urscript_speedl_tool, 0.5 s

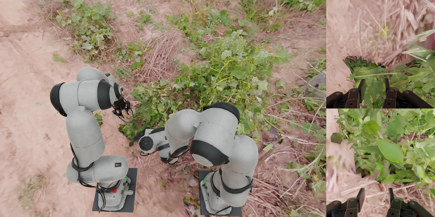R -50 1152 380, 4 95 29, 78 -21 59, 46. L -253 1160 610, 21 95 -24, 75 0 66, 37. Camera 1277, 2 87 50, 100 -2 0

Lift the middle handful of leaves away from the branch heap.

speedl(in_tool([-0.011, -0.024, 0.098, 0.00, 0.00, 0.00]), a=5) # right
rq_move(125) # right
speedl(in_tool([0.021, -0.003, 0.099, 0.00, 0.00, 0.00]), a=5) # left
rq_move(149) # left
